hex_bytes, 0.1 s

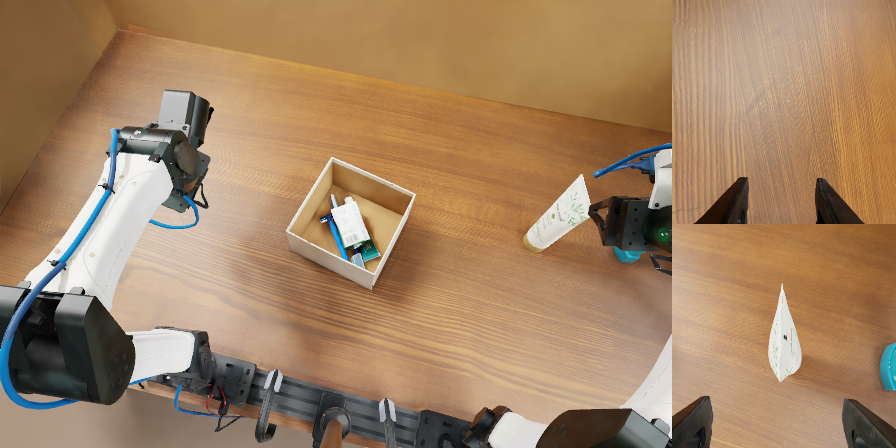R 411 567 279, -1 78 63, 100 1 1, 63. L -280 662 381, -36 87 33, 37 -19 91, 34. Camera 832, 0 91 42, 100 0 0

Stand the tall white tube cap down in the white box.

8208248977E3820818569800800800800800800A41
